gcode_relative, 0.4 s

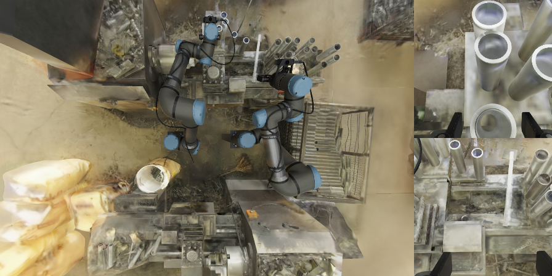R 380 -335 1344, 49 1 -87, 0 -100 -1, 87. L 743 -18 1125, 50 -2 -87, -3 -100 0, 65. Camera 64 28 2137, -4 -1 -100, -2 -100 1

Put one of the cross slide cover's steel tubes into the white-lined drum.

T2 G91 G1 X0.2 Y0.0 Z-12.3 A0.0 B0.0 C0.0 S25.6
